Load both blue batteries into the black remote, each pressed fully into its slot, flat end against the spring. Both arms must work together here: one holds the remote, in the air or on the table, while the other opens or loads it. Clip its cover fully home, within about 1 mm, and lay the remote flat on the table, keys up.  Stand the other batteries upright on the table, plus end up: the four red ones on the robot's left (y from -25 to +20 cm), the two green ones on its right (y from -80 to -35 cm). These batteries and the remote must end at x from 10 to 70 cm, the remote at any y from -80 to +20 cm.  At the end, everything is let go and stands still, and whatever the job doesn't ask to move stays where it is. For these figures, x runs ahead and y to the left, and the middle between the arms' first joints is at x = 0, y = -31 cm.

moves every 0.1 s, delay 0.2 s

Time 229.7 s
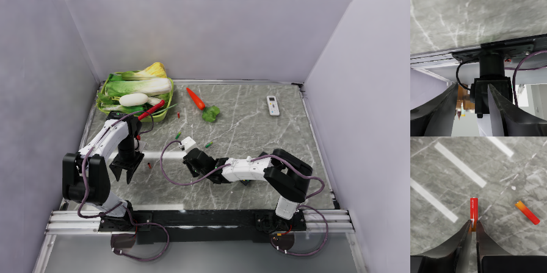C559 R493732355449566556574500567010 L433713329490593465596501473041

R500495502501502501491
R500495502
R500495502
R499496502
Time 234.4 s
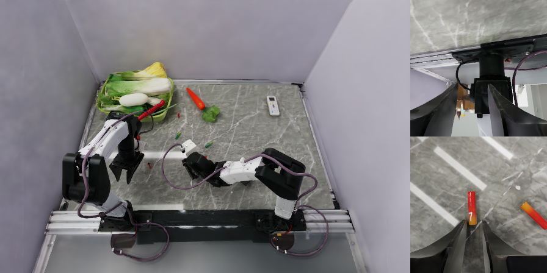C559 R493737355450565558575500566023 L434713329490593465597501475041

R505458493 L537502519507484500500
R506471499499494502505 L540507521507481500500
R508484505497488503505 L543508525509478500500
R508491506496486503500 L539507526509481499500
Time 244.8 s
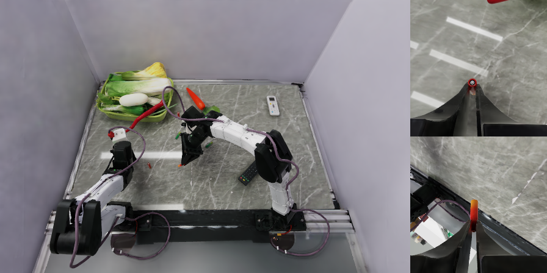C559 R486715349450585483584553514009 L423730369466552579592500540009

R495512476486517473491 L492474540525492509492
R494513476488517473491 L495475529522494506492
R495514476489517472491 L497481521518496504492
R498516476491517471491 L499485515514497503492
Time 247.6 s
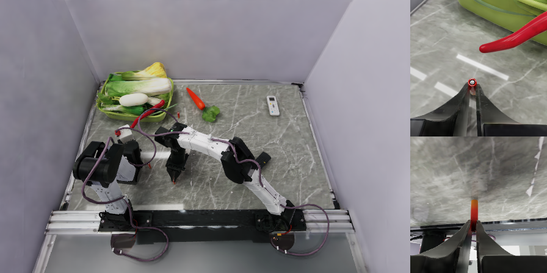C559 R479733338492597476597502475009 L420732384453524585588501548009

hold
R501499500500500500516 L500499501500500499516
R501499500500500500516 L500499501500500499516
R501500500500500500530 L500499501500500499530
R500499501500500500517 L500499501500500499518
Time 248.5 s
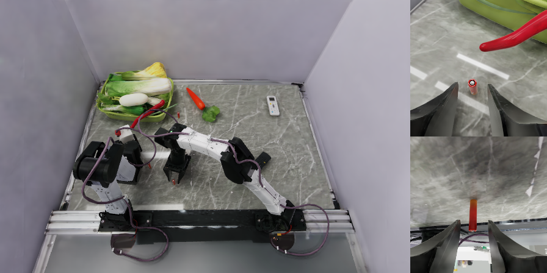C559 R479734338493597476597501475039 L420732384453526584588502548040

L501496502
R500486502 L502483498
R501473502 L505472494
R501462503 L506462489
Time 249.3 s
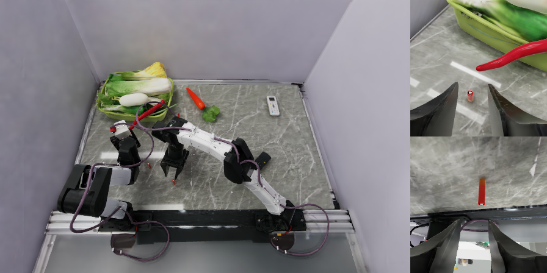C559 R477722339489597478597505474039 L423714383455517588588494546040

R547485519500514502500 L533512503486516503500
R537476524505515508500 L536507505489518502500
R534475522506515509500 L537503507492520502500
R521481515505510508500 L528503505494515502500
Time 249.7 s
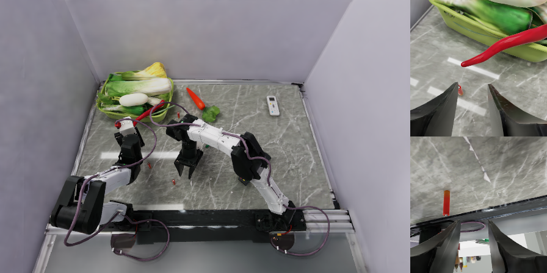C559 R495724341496596472593493463039 L430714384465526590593499536040

R522486515504510506500 L529504505494516503500
R526490516504511505500 L531505506495517503500
R537491516503513504500 L537503509495520503500
R529487515503511504500 L530504507496516503500
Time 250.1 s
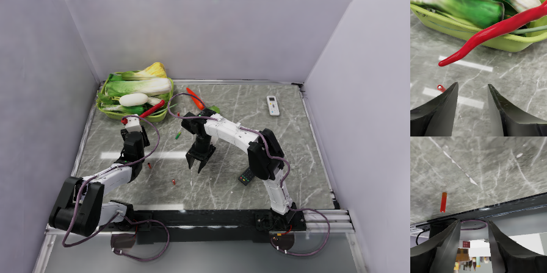C559 R504722345491596475588496453039 L438714385478529593597499523040

R527484517504511505500 L530506507495516503500
R528486515504511505500 L532509507495517503500
R538490513503513504500 L537510508495520504500
R531490511503511504500 L531509507496516503500
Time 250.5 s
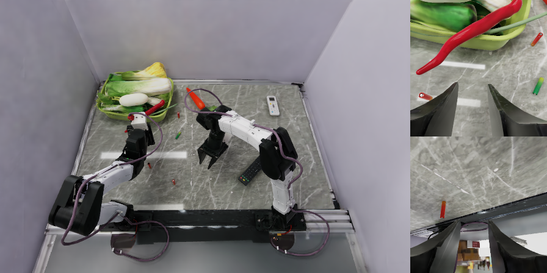C559 R513720350488597477583497444039 L445712387489530595599499512040

R530488514504511504500 L531509507496517503500
R530488514504510504500 L533509507496517503500
R538491514503512503500 L538509509497520503500
R531492511503509503500 L531510506497517503500
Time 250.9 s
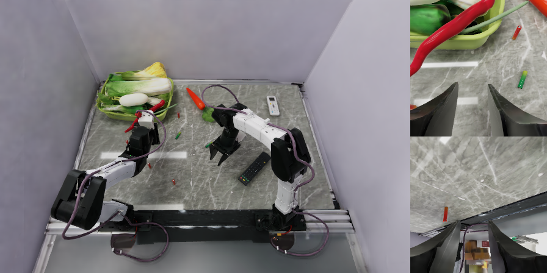C559 R524718353485597479575498434039 L453713389502533594600499498040

R532491511503509503500 L532513506497517503500
R532491510504508503500 L533514507498518503500
R540492511503509502500 L539515509499520503500
R532492509503507502500 L532512507500517502500
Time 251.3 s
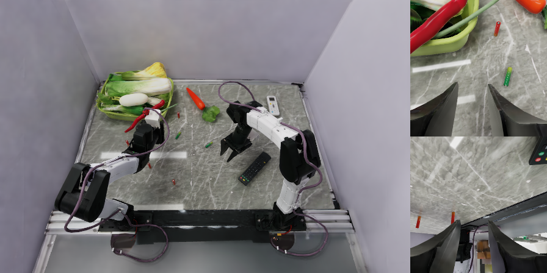C559 R534717357482597481566498425039 L460715391515536592599499484040

R533491509503507502500 L533514508501517502500
R534492506503507502500 L535516509502518501500
R539492506502509502500 L538520512502520501500
R534492505502508501500 L533517508502517501500
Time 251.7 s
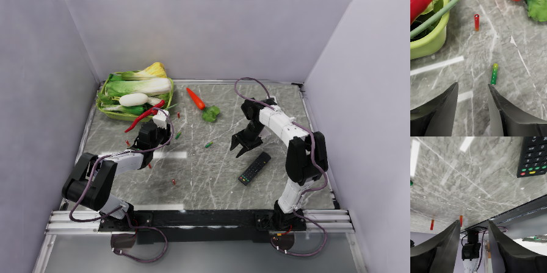C559 R545716362479597485557499418039 L469721393528540587595499469040

R529492503502506501500 L524511506504513501500
R523493499501503501500 L517505504505509500500
R522493499501503501500 L513504504505506500500
R521493499501503501500 L510507503504505501500
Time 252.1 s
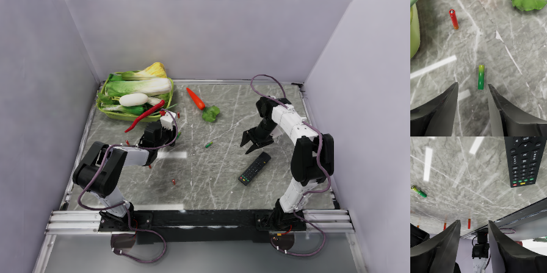C559 R555715366478597488548500412039 L475726395538541583591499459040

R517493498501503501500 L509508502503504501500
R513493497 L509508501503504501500
R512493497502501500500 L508509500503504501500
R511492498502501500500 L508509499502504501500
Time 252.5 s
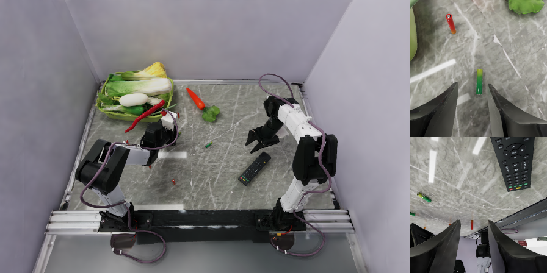C559 R560715367477597489543500410039 L475727396539539583591499459040

R511492498502501500500 L507510498502504501500
R512492499502502500500 L507511497501504502500
R509492499 L507511497501504502500
R507492498 L506511496500504502500
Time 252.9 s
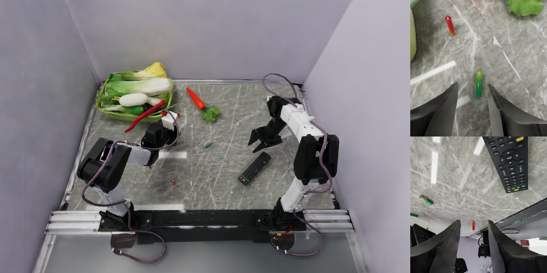C559 R563715367477597489540499409039 L476727396539538584591499458040

R504492498503499501500 L506510496501504502500
R503492498503498501500 L506509496501504502500
R503492497503499501500 L505509496501504502500
R502492498 L504509495500503502500
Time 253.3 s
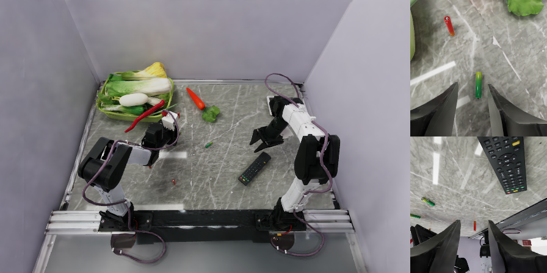C559 R565715367477597489539499408039 L476727397539537584591499458040

R502493498 L502507496
R501495497 L501505496
R500499498 L500505497
R500501498 L499504497
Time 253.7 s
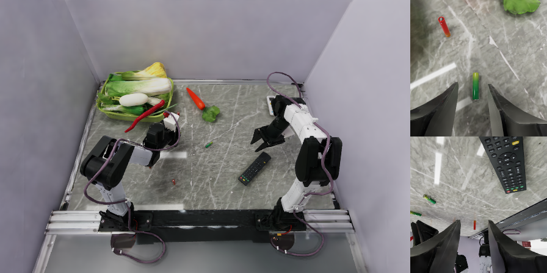C559 R565713367477597492540502408039 L478729396541537583589501455040

R499502499 L499502498
R500502499 L499501499
R500502499
R500502499
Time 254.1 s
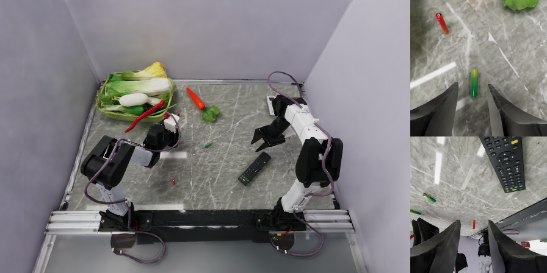C559 R565713367477597492540502409039 L478730395541538583589501455040

R500502499
R500502499
R500502499
hold
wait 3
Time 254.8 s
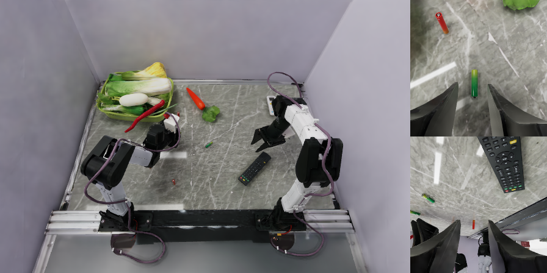C559 R565713367477597491540502408039 L478730395541538583589501455040

L500506500
L501510500
L501512500
L501513501
L501510502
L501507503
L501504502
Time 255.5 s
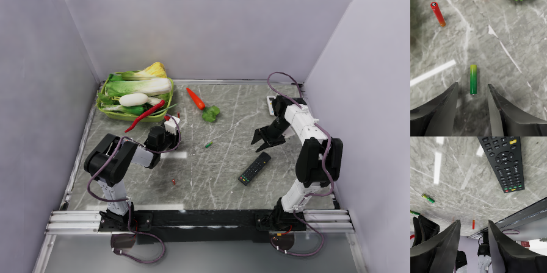C559 R565713367477597491540502408039 L478734395541540582589501455040

L501504502
L501505502
L501506502
L501505501
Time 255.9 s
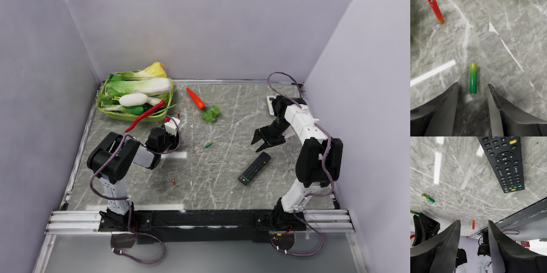C559 R565713367477597491540502408039 L478736395541539582589501455040

L501501502
hold
hold
hold
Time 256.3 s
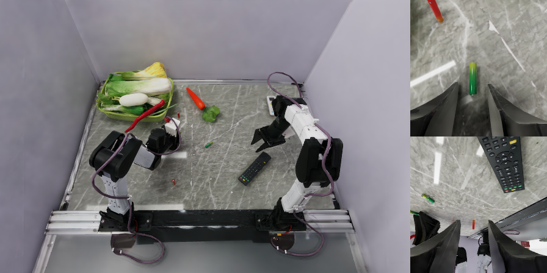C559 R565713367477597491540502408039 L478737395541539583589501455040

L500501501500499500460
L500500501500499500460
L500487500500499500474
L500473500500499500492
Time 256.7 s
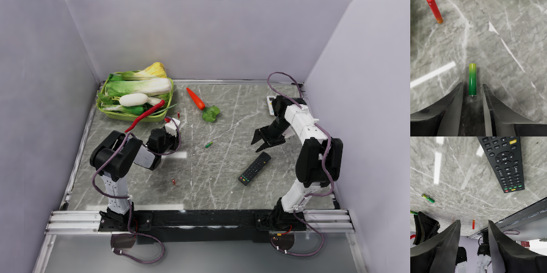C559 R565713367477597491540502408039 L478737395542538583589501455018

L504463496495500498492
L508454495492501496492
L515455493485501493492
L520462489479501492492
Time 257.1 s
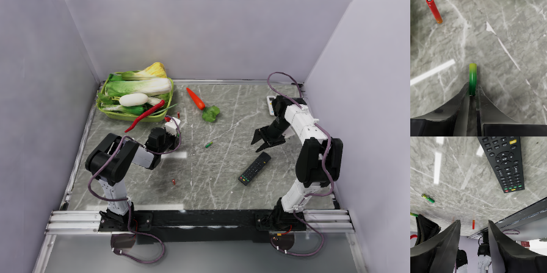C559 R565713367477597491540502408039 L479731394542540581589499455009

L525475480472502492492
L526482473468502492492
L524487470466501493492
L522488470467499494492
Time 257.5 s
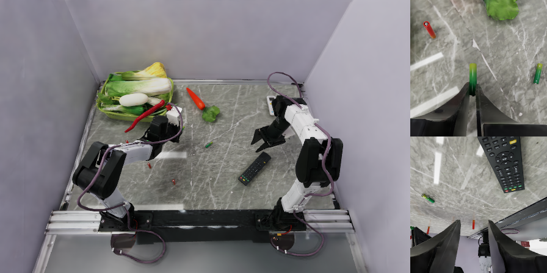C559 R565713367477597491540502408039 L486721393546550574588485455009

L521489471467498494492
L522491471467497495492
L522496471466496496492
L522502469465495498492
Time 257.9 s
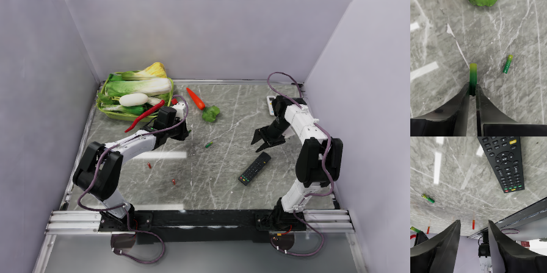C559 R565713367477597491540502408039 L492717388548563561588471461009

L521503467465494499492
L520501468466493500492
L520498469467492501492
L519497470467492501492
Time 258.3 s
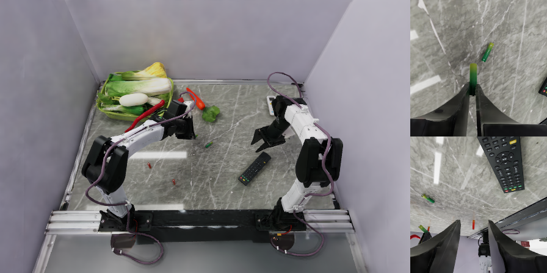C559 R565713367477597491540502408039 L501717382547578541588459477009

L519497469467491503492
L518498468467491504492
L518497467467490506492
L517497466467489507492
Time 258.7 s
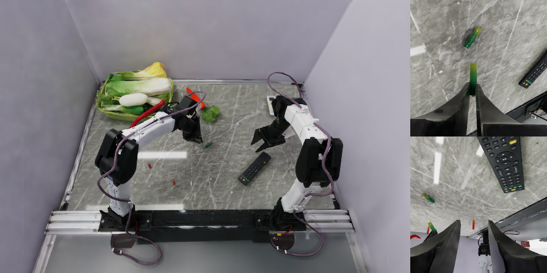C559 R565713367477597491540502408039 L508718377543587522590457495009

L516497466468488508492
L515497466468487509492
L514497466469486511492
L514497467469486512492
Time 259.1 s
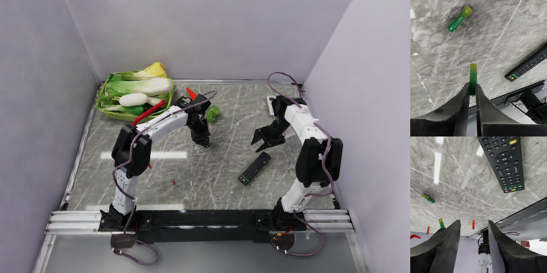C559 R565713367477597491540502408039 L515719373537593506592462511009

L513498466470486514492
L512499465470485515492
L510500466471484516492
L508499467471483517492
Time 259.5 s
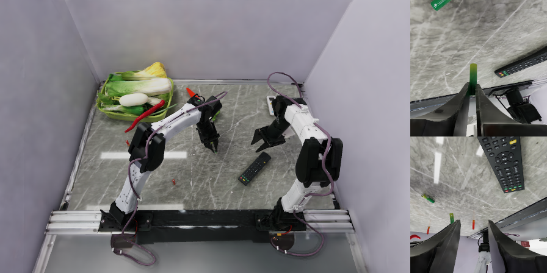C559 R565713367477597491540502408039 L524722367528595487593477530009

L502505472477487514492
L497508476483490511492
L491506480487494508492
L491504484490496505492
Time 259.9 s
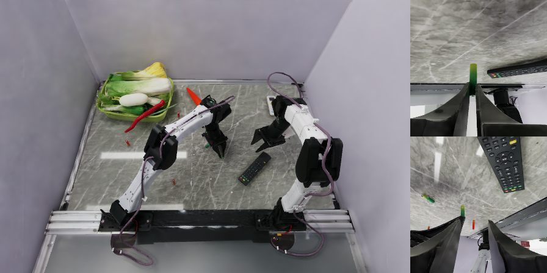C559 R565713367477597491540502408039 L529726363521595475590491542009

L492506486492497504492
L492508487492498504492
L493507489493498503492
L495503491494498502492
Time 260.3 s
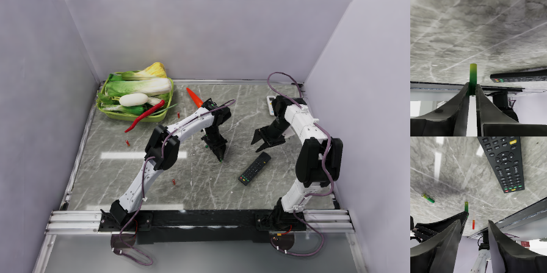C559 R565713367477597491540502408039 L528730361518594471589497545009

L494505490494499502492
L494504490494499502492
L494504490494499502492
L494503490494499502492
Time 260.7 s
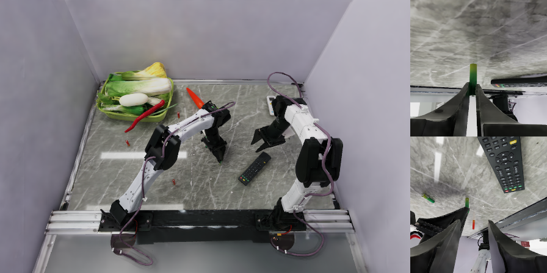C559 R565713367477597491540502408039 L528733361518594471589497546009

L493501490494499503492
L492500490494499503492
L492500491495499504492
L491500491495499504492
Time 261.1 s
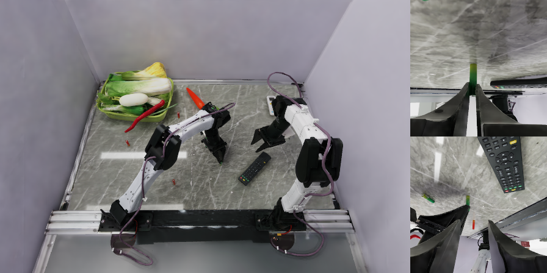C559 R565713367477597491540502408039 L528734361520594471589496546009

L491500491495499504492
L491500491495499504492
L491500492495499504492
L491500493496499505492
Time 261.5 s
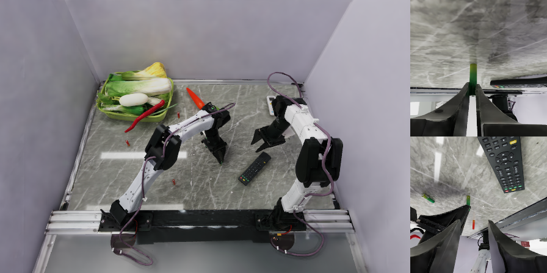C559 R565713367477597491540502408039 L529734360520593470589496546009

L491500494497499504492
L491500494497499504492
L492500495497500504492
L493499497499500503492
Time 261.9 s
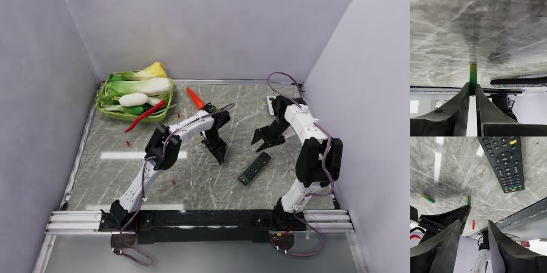C559 R565713367477597491540502408039 L528734360520593468588496546009

L494499499
L496499500
L497499500
L497499501
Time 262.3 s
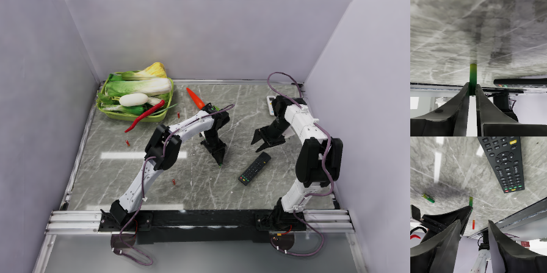C559 R565713367477597491540502408039 L528734358519592466588499547009

L497499501
R499487500 L497499501500500501516
R498473500 L497500501501500501516
R495473502501493500500 L498499501501500501531
R491476503503486499500 L501497501500500499518
R489488499502479499500 L503481504500500497512
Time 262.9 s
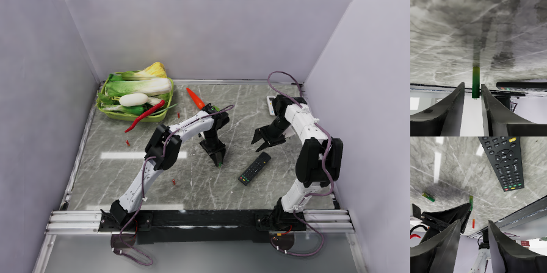C559 R565711367477597492540502409039 L526735358516593467588502547026

R487495496502473499500 L503468505500500497500
R487498497503471498500 L503457506500500497500
R488498500505470498500 L503452506501500497500
R489498501506471498500 L485466499499497498500
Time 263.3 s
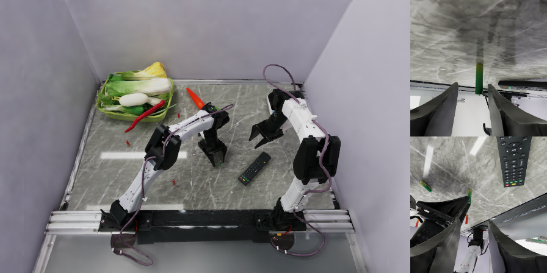C559 R562708369477597491554505416039 L526731358515593467589502546040

R490498502506472499500 L468481493497495499500
R493498502505477499500 L462492491497494499500
R493498503505478499500 L464485498502491495500
R492498503505478499500 L470480504506491492500
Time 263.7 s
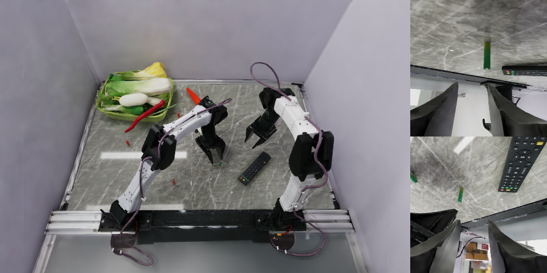C559 R558709369481597489575507435039 L517725355511592462586509549040

R491498504505479499500 L471482502506491492500
R491498504505479499500 L469484502506490493500
R491498504505479499500 L467488501505489493500
R491498505506478499500 L465489500505489494500
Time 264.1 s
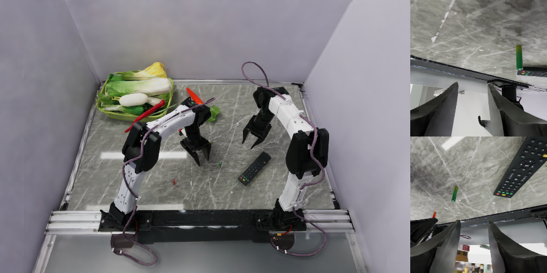C559 R556711369483598488586509449039 L505721353517592466582506557040

R491498505506478499500 L464488500505488494500
R490498506506478499500 L464488501505489494500
R491498507506478499500 L464489500504489495500
R490498507506478499500 L463490499504489495500
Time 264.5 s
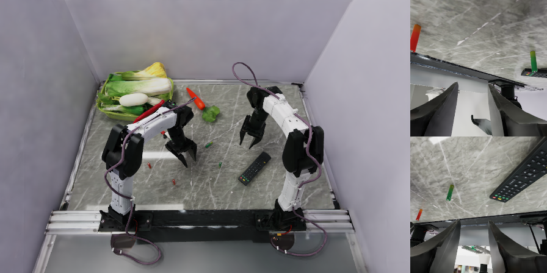C559 R553712370486598488593509466039 L491719351522593469574505567040

R490499507506478499500 L462491497504490496500
R490499506506478500500 L461492496504491496500
R491498507505478500500 L461491496504491496500
R490498508506478500500 L459492496504492497500
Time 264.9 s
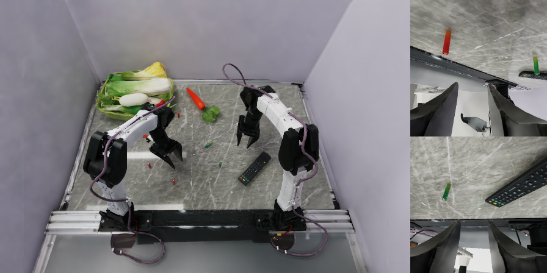C559 R550713370488599488598510484039 L478717349526593473564504576040

R490498509506479500500 L459493494503492497500
R490499507506478499500 L458493492502492498500
R489499507506478500500 L457493490501492499500
R489499508506478500500 L457493489501491500500
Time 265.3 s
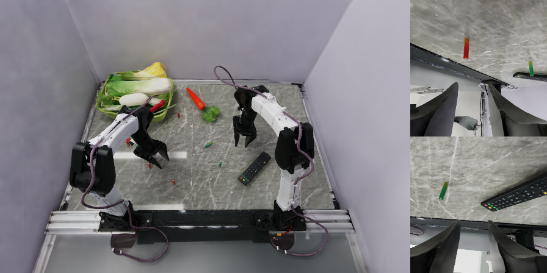C559 R548714371490599488600510500039 L466715348530593478556501583040

R487499509506476500500 L471495491501495500500
R486499511506473500500 L486497493
R485500511507471500500 L498498496501503499500
R485501510506469499500 L501499498500503498500
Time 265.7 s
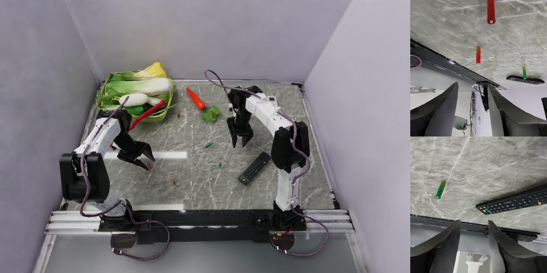C559 R545715372493599488598509519039 L454713346532593483545501589040

R485501509506469499500 L502499498500502498500
R485500511506469500500 L502499499
R485500510506469500500 L502499499
R485500510506469500500
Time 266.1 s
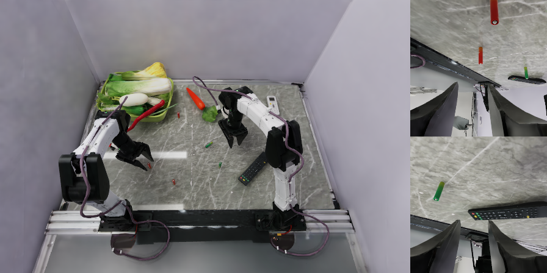C559 R540718373497599490588508547039 L453713345532593482546501589040

R485500510506468500500
R484500511506468500500
R483500511506468500500
R483500512506468500500
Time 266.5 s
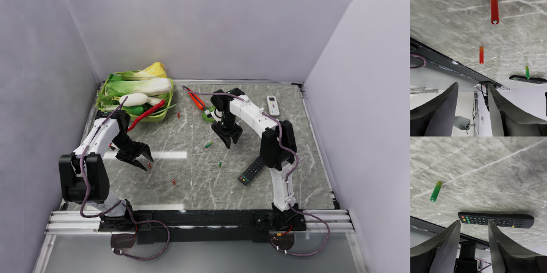C559 R537719374500600491572507570039 L453713345532593482547501588040

R482500512506468500500
R482500512506468500500
R482501512506468500500
R482501512505468499500
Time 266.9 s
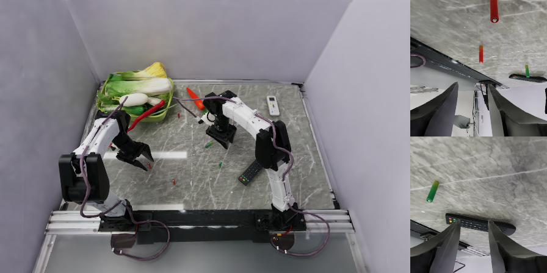C559 R533721375503600493550505587039 L453713345533593482547500588040

R481500513505469499500
R480500513505469500500
R481500512505468500500
R481500511505468500500
